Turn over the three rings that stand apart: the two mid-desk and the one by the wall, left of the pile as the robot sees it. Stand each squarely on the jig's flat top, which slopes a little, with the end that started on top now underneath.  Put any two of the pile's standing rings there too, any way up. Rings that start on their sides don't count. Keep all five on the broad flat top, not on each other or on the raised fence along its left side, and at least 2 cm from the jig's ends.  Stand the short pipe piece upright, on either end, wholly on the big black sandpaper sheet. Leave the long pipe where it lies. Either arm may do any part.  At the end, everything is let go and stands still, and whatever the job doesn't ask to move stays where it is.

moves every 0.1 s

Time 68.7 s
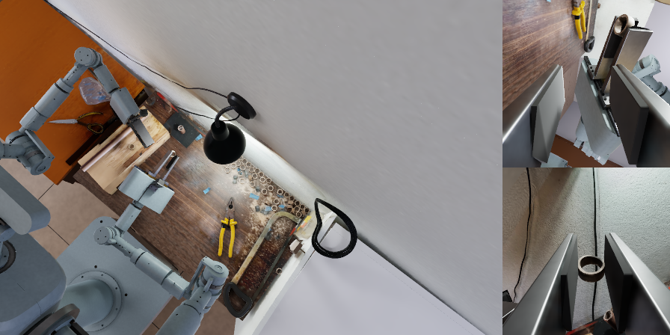C579 R439794320557490582567564461019e466781211 L420798329552531420540409491033e322787328

R492495495504499502500 L505499496488492510500e492505496
R493496495504499502500 L504499496488492511500e490505497
R496497498 L500501498493496506500
R496497498502500501500 L501500498493496505500
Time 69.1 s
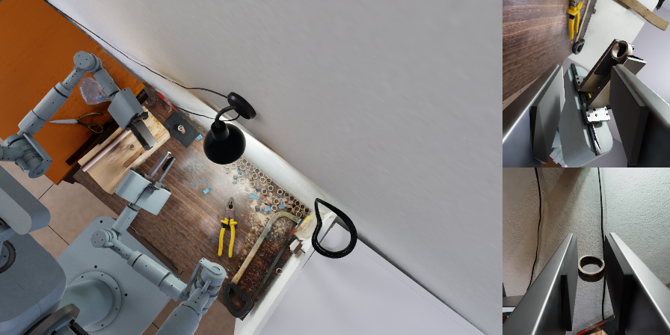C579 R437792319557488582565567465019e464782210 L421798327556526421552415509033e319788326

R496496497503499502500 L504500498490493509500
R497498498 L503500498494495506500
R497498498502500500500 L502499498493495506500e490503500
R496496497503500501500 L503499498490494509500e488504499
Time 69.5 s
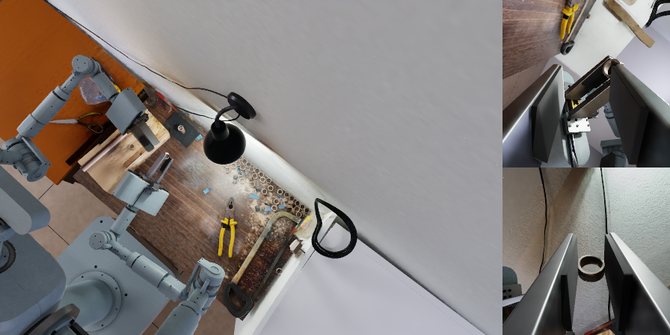C579 R435791318556485581565569468019e464782210 L423797327560522423560424525033e318790323

R497498498 L500502498493496507500
R497498498502500501500 L502501498494496505500
R497497498 L503500497492495507500
R497498498502499501500 L502499497492495507500
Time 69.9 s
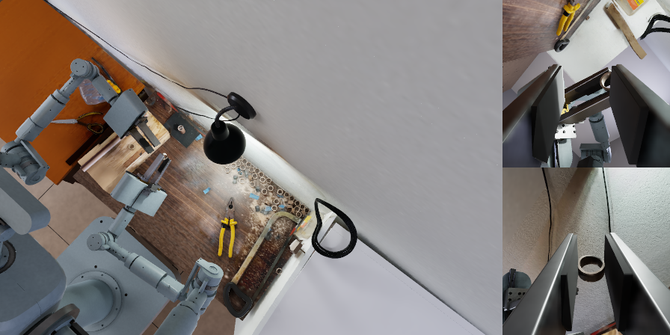C579 R434790317556484581564571470019e463783210 L424797326563520425565434537033e316791321

R498499499 L501500499496497503500e491502501
R498499499e496504495 L501500499497497503500e489502504
R498498498502500500500e495504495 L501501499495497505500
R499498498 L502500498495497505500
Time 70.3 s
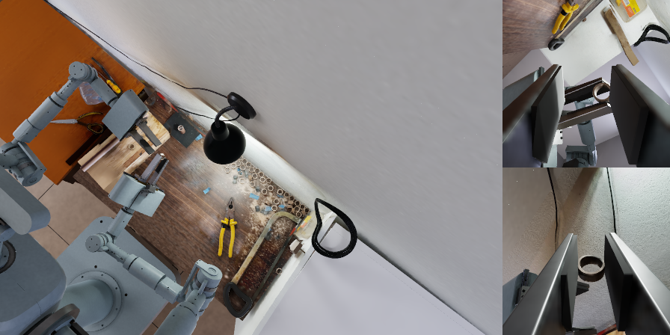C579 R432789317555482581563572473019e462784209 L425797325565519427567440544033e314792320

R498498499501500501500 L501500498495497504500
R498499499 L501500498496497503500
R499499499 L502500499496497504500
R499498499501500500500 L501500499495497505500e492502501
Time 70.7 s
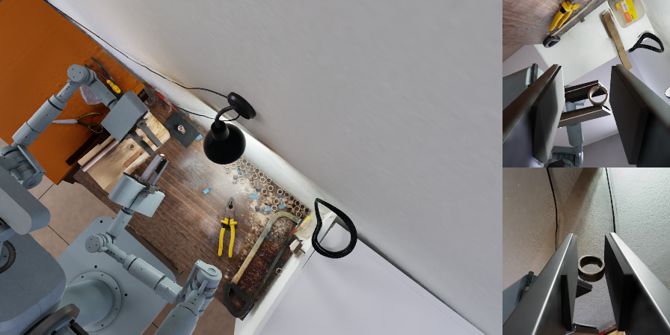C579 R432789316556482581563573473019e461784208 L426797325568519429568449552033e313793318

R498499499502500501500 L501500499494496505500e490502501
R498499499 L501501498495497505500
L501500498497498503500
R499499499501500500500 L501500499498498502500
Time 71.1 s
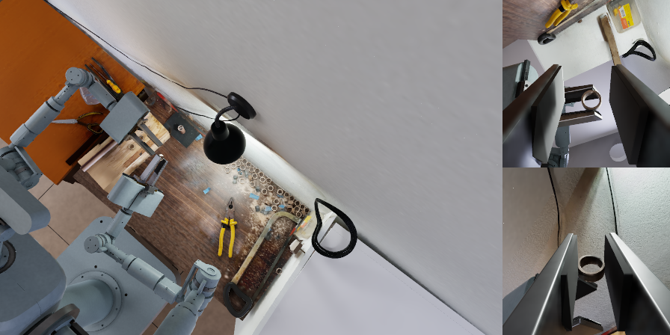C579 R432788316556481581562574475019e460784208 L426797324570518431569457558033e310793317

R498498499e497504494 L501500499497498502500
R498498499501500500500e497504494 L500500499498499502500
R500500498501500501500 L500500500498499502500e493500504
R499499499 L501500500498498501500e492501504
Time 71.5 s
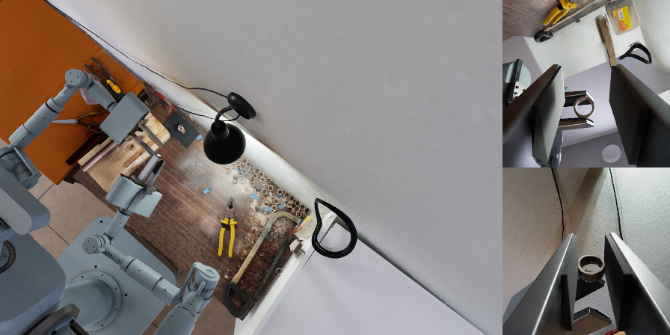C579 R430787315555480581562575476019e459785207 L427796324571518432568461562033e309794317

R499499499501500500500 L500501499499499501500
hold
hold
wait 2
L501497495
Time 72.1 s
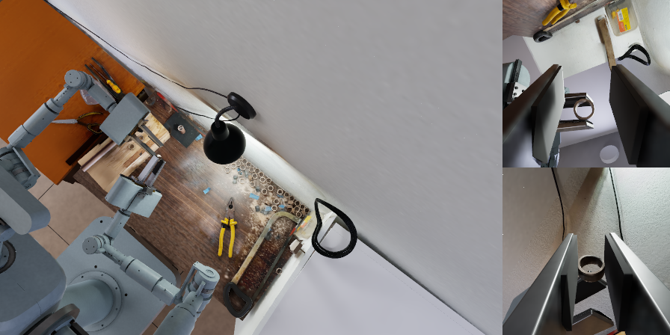C579 R430787315555479581562575477019e459785207 L427796324571518432568462562033e309794317

L503495490
L504494489
L503496494
L503496494
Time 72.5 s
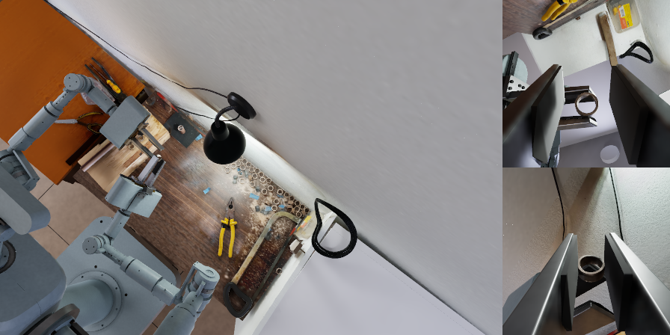C579 R430787315555479581562575477019e459785207 L428794320571518432568462562033e309795315

L504495491e497500502
L504494491499501500500e496500503
L502496492
Re498503495 L502497496500500500478
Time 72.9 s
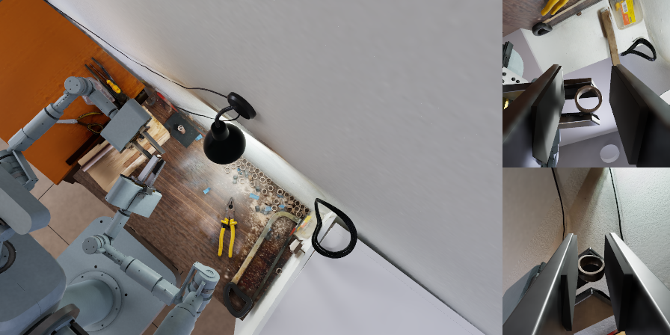C579 R430787315555479581562575477019e459785207 L429792317571517432569462562026e308795315

Re498503495 L500499499500500500478
L500500500500500500494
L500500500500500500494
L500500500500500500493
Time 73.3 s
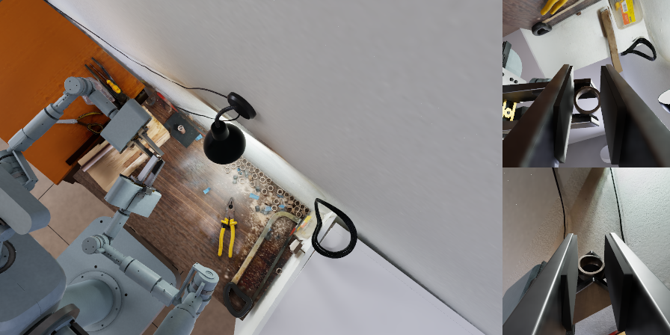C579 R430787315555479581562575477019e458786206 L429792317571517432569462562019e308795315

R500500500500500500515 L500500500500500500504
R500500500500500500515
hold
hold
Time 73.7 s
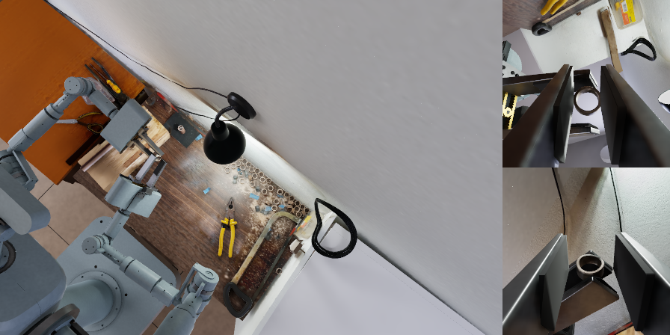C579 R430787315555479581562575477033e458786206 L429792317571517432569462562019e308795315

L500500500500500500490
hold
R502497497 L498504505501500500504
R504494493 L495507509
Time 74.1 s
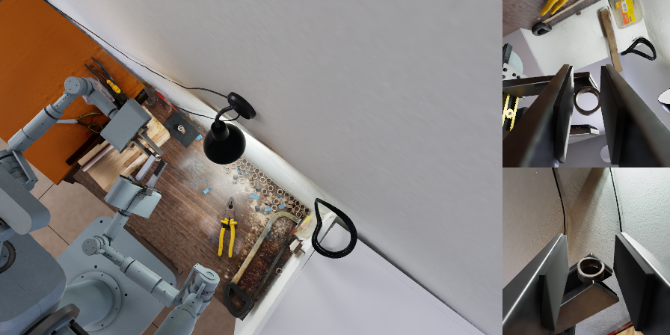C579 R430786314555479581562575477033e459786205 L429793318571517432569462562019e308795316

R505494492 L494507510501501499490
R505495493 L495506510
R508498497496499499500 L497504509507503496504
R511499501492497498500 L497503507513506493500
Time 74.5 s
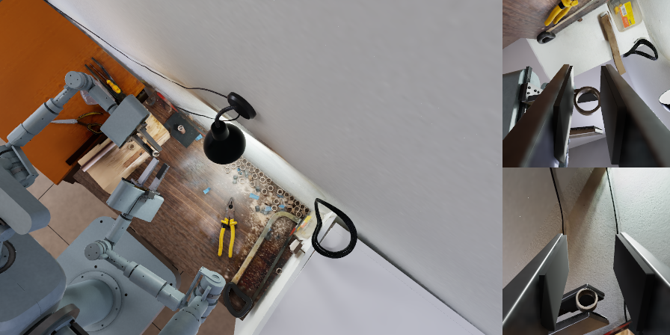C579 R433785312554482582563573474033e464785203 L427795322569520431569454556019e308794319

R511501505491497498500 L497503507513507493490
R511503508491497497500 L497502507512507493490
R508502507493498498500 L498501505508504496504
R508502507493498498500 L498501504509504496500
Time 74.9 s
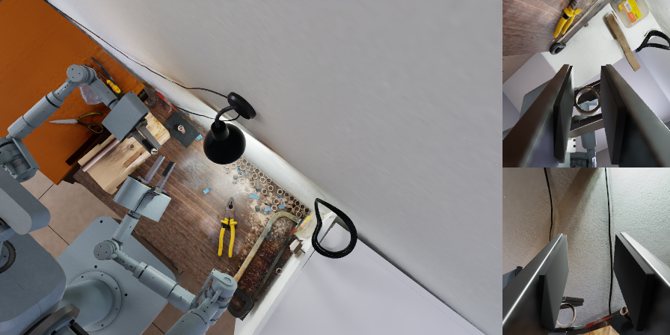C579 R437786315550492586567567468033e472782203 L426796324565525428568440541019e309791325

R508504508492497498500 L497502505512506493490
R508502506494499498500 L498502505508504495490
R507502506494498498500 L498502505508505496504
R508504508491497498500 L497502506512507494500
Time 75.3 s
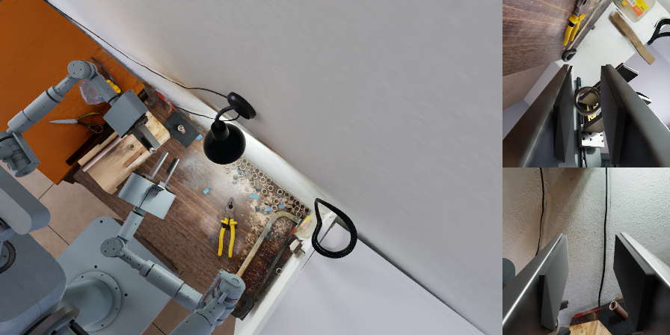C579 R440788318547500588570561463033e477779204 L424797326561530427565428525019e309790330

R507502506494498498500 L499501505509504495490
R507501507495498498500 L499501504509504495490
R509504509491498498500 L497502506512506493504
R507502506494499499500 L498501505508504496500
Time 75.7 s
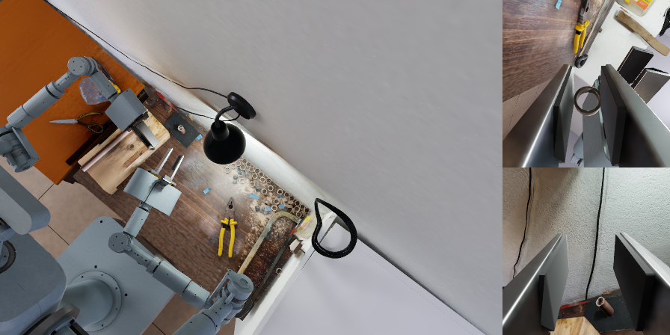C579 R443789321544509589573555459033e482776205 L424798328559536428560421509019e309788333

R507501505495498498500 L498502504508504496490
R509504507492497497500 L497502506512507493490e504497504
R508502505495499499500 L498501504508504496504e505499501
R508502505495499499500 L499501505508504495500
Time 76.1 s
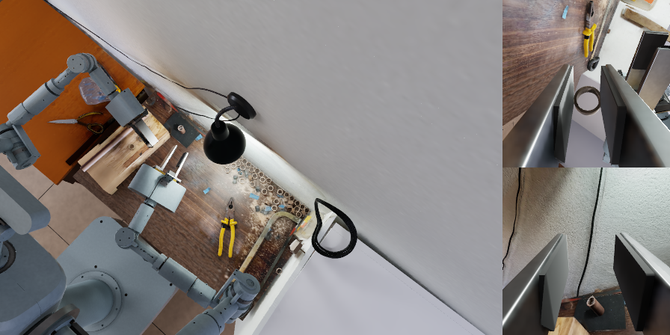C579 R446791323542516589575549456033e487772206 L422799330557542429554416493019e310787335

R509506506492497498500 L497503506512507493490
R507502504495498498500 L498501504508504496490
R507503502495499498500 L498501504508504496504
R510507503493498498500 L497503506513506493500
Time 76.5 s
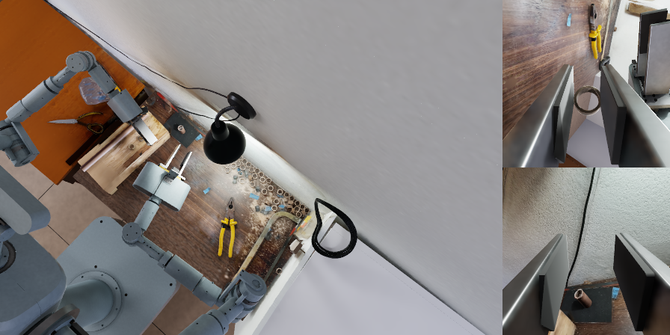C579 R449794325539524589578542454033e491768207 L422800332555548431545414476019e310786337

R512507503494498498500 L497503508514507492490
R511508501494498498500 L497503507514508492490e502499501
R510508501493498498500 L497502507514508492504e502500500
R511508501494499498500 L497501507514507492500
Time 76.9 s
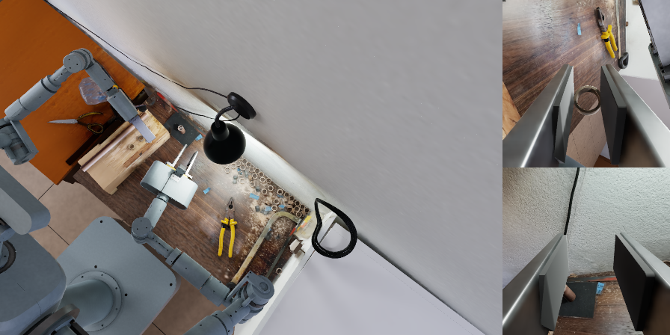C579 R453797325537532587581535453033e495765207 L420801335554554436531416456019e309785339

R510508500495499499500 L497503507514507492490
R509508500495498499500 L496503507514507492490
R510508500495499498500 L496502507514507493504
R510508499495499498500 L496503507514508493500e497501499
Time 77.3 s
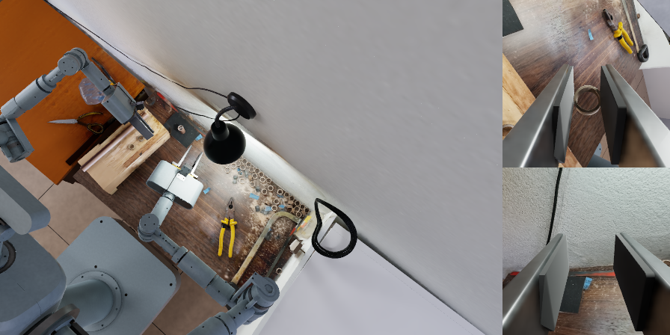C579 R457801325536538585583529452033e499761207 L419802339554562443513427433019e306785341

R508508498496498499500 L497503507514508492490e497502496
R509508498496499499500 L497503507514507492490
R509508498496499499500 L496503507514507492504
R508508499496499499500 L496503507514507493500
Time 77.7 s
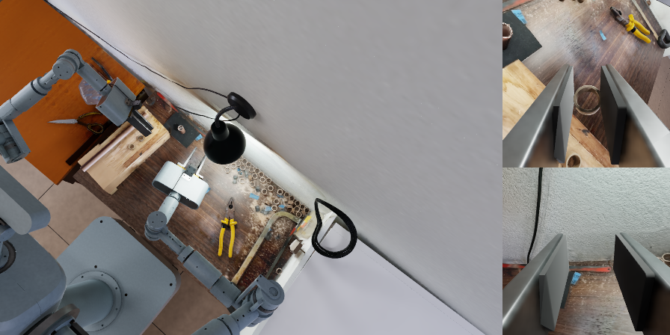C579 R460805324535543583584525452033e502758206 L418803342557566451496443418019e303786340

R508508498496499499500 L496503507514507493490
R508507498497499499500 L496503507514508492490e492504495
R509507498497499499500 L496504507514508492504e493504493
R508508498496499499500 L497503507513507492500
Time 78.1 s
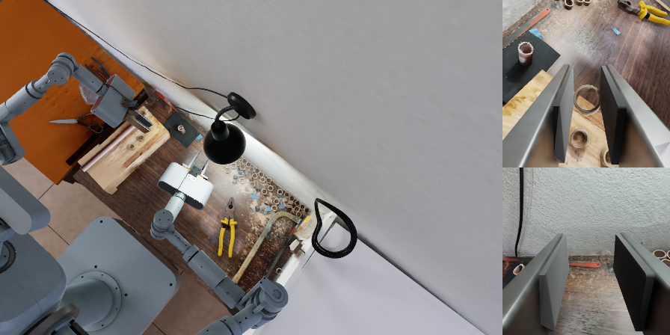C579 R464808323534547581585521452033e504756205 L416804345560569459480464409019e299787339

R508508498496499499500 L497503506513507493490
R507507498497499499500 L496503507514507493490
R508507498497499499500 L496507505512506494504
R507508498496499499500 L497513504509504495500
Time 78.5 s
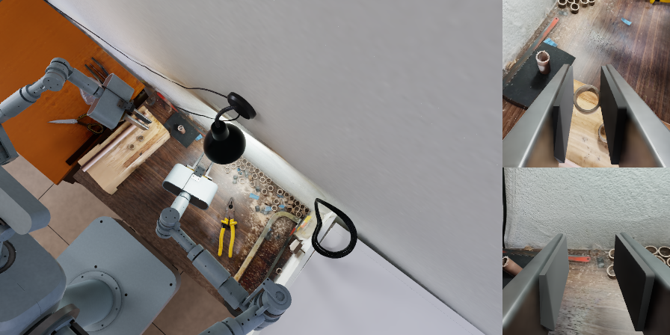C579 R467812322533551579586517453033e506754204 L415807348564569467468484406019e294788338

R508508498496499498500 L498514503508504496490
R505505499 L498510502505503498490
R505504499498500500500 L498510500501501499504e499504492
R506507498497499500500 L499512500e501505491
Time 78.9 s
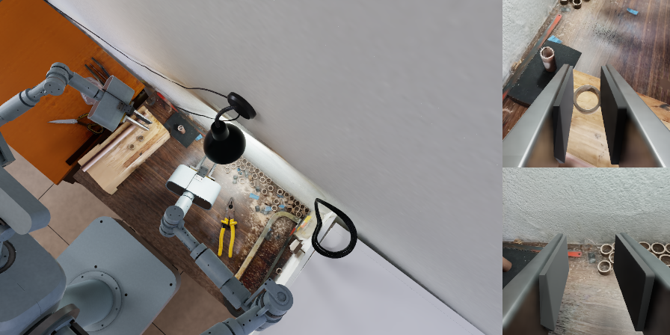C579 R469814322533554577587514453033e507752204 L415811349566569469465491407019e291789336

R507507498497499499500 L500514500500500500490
R508507498497500499500 L500514500
R507507498497499499500 L500514499500500500504
R506506498497499499500 L500512499
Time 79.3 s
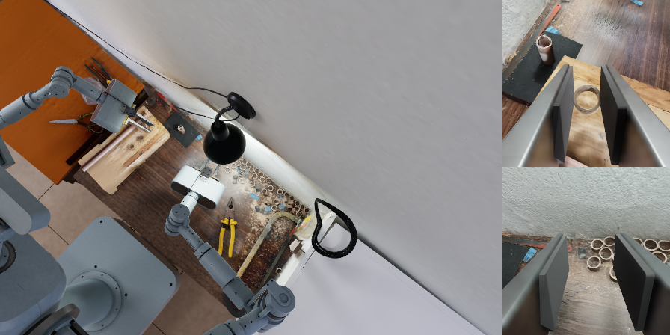C579 R471817321532557575588511454033e508751204 L415816349566569469465491407019e290790334

R506505498497499499500 L499510500500500500490
R506505499e501501497 L500508500
R506506499498500499500e501502497 L500507500500500500504
R505506498497500499500 L500504500500501500515
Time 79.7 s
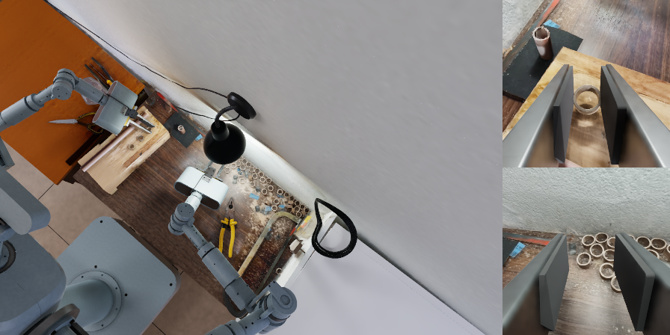C579 R474820320533560573589507454033e509750203 L415820349566569469465491407024e290791332

R505505498498499499500 L500501500500501500514
R506505498498499499500
R505506498497499500500
R505505499
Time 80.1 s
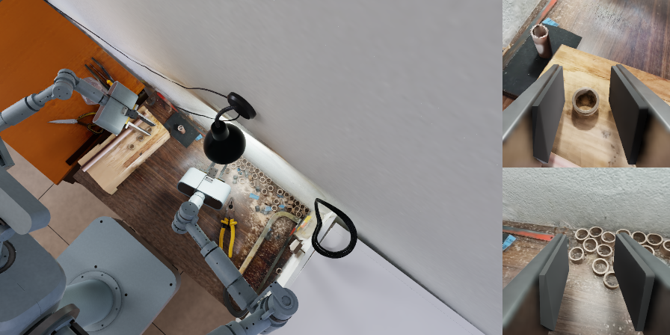C579 R476823319532562571589506455033e510749203 L415821349565569468464491407033e290791333

R505504499498500499500
R505505499497499499500 L500494500
R505506499497499499500 L500488500
R506506498 L500486500
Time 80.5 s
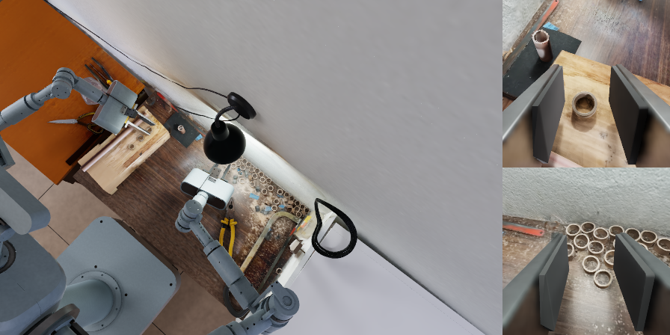C579 R479825319532565569590503456033e511748203 L415818349565569468464491407033e290790333

R504504499499500500500 L500490500
R503505499498500500500 L500491501
R502506500 L499489502
R502506500 L499489502
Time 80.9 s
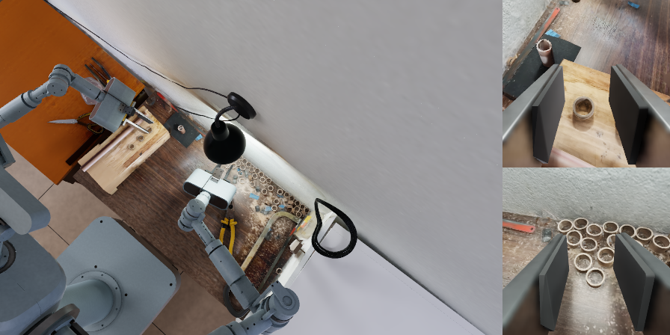C579 R480827318532566568590501456033e511748203 L414814349565569468464491407033e291790335

R501506499499499499500 L499490502e504500500
R501506499 L499491502e504500499
R501505500 L500492502
R501504499 L500493501
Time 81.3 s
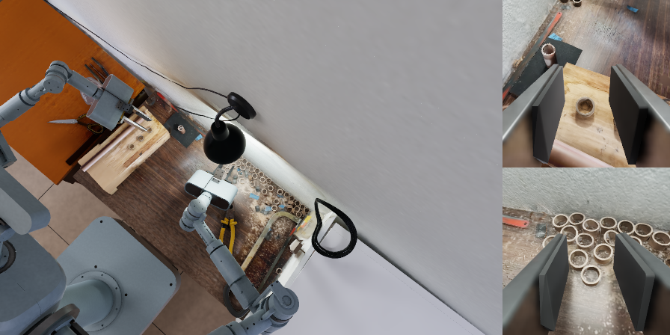C579 R481829318532566568590500457033e511748203 L414810350565569468464491407033e292789335

R501504499 L499494501
R501504500 L499495501
R501503500 L500495501
R501502499 L500496501
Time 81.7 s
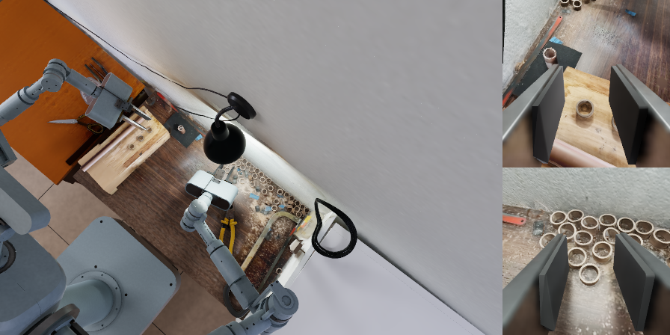C579 R482831318532566568590500457033e510749202 L414808350565569468464491407033e292789336

R500502499 L500496501
R500502500 L499496501
R500502500 L499496501
R500502500 L500497501
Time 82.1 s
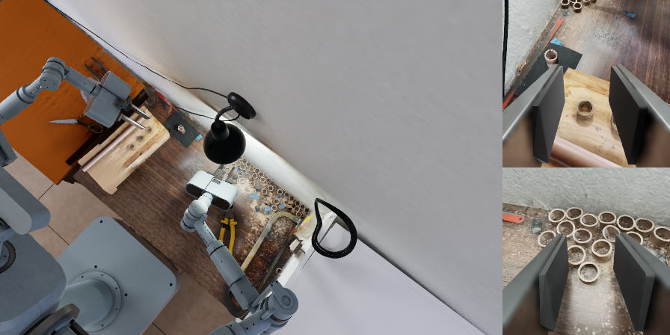C579 R482832317532566567590500457033e510749202 L413806351565569468464491407033e292789337

R500502500 L500497501e504502497
R500502500 L499498501e504502496
L500497500
R500502500 L500497500
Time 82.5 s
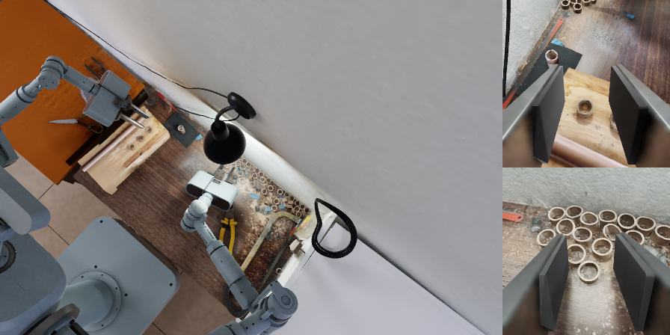C579 R482832318532566567590500457033e510749202 L413805351565569468464491407033e293789336

R500502500 L500498500
L500498501
R500501500 L500497501
R500502500 L500497501
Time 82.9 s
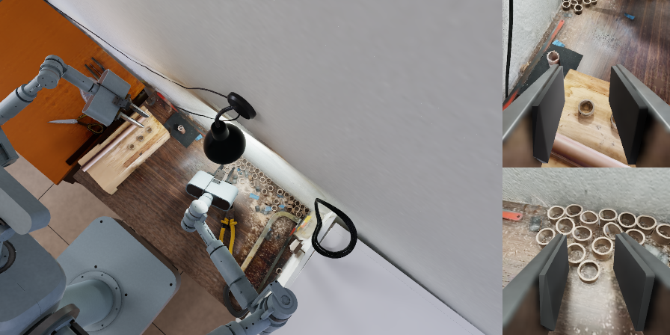C579 R482833318532566567590500457033e510750202 L413804351565569468464491407033e294789337

L500498500
R500502500 L499498500
L499498501
L500498501
